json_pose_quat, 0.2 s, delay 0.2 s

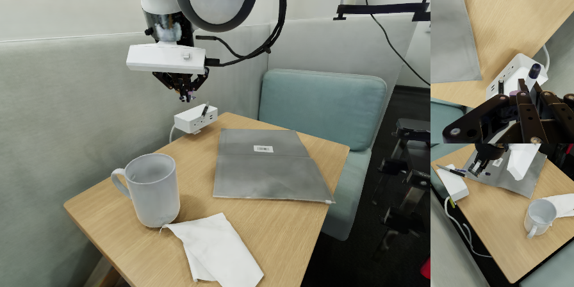R 684 83 176, 19 -37 -91, 92 40 3, 9. Camera 350 491 353, 44 -73 -52, -86 -51 0
{"arm": {"position": [0.684, 0.083, 0.176], "rotation": [0.185, 0.538, 0.816, -0.107], "gripper": 0.009}}

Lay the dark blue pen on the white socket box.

{"arm": {"position": [0.724, 0.009, 0.129], "rotation": [0.290, 0.475, 0.813, -0.172], "gripper": 0.000}}
